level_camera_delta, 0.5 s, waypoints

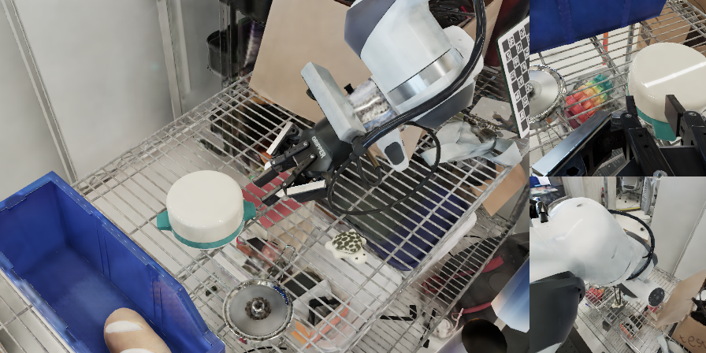R 2 622 558, -79 56 -24, -34 -7 94, 33. Camera 718, 0 73 68, 100 0 0

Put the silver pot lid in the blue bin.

R501482420555436462501
